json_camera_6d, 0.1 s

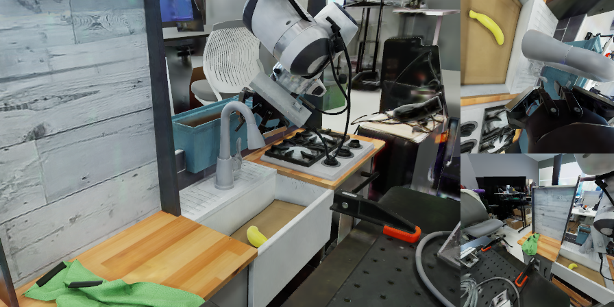R 35 -52 937, -53 62 58, -78 -62 -4, 30. Camera 434, 0 -93 -38
{"arm": {"position": [0.035, -0.052, 0.937], "rotation": [-0.335, 0.477, -0.813, -0.779, -0.625, -0.045], "gripper": 0.030}}

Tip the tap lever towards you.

{"arm": {"position": [0.026, -0.035, 0.954], "rotation": [-0.329, 0.477, -0.815, -0.780, -0.624, -0.050], "gripper": 0.030}}
